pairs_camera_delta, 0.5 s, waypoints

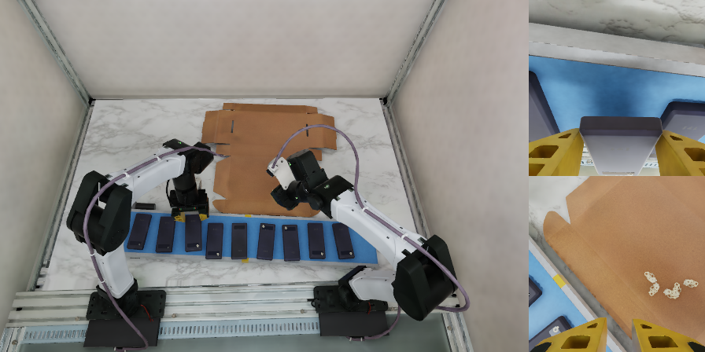R 42 42 940, -45 3 89, 69 -62 37, 15. L -208 124 967, 0 73 68, 99 -7 8, 45. Camera 977, 4 -50 -87

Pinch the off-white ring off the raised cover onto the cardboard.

R: position x=-111 y=+12 z=+0 rotation rx=+0.0 ry=+0.0 rz=+0.8 grip=-1 | L: position x=+63 y=-112 z=+24 rotation rx=+5.3 ry=-20.7 rz=-29.6 grip=-45
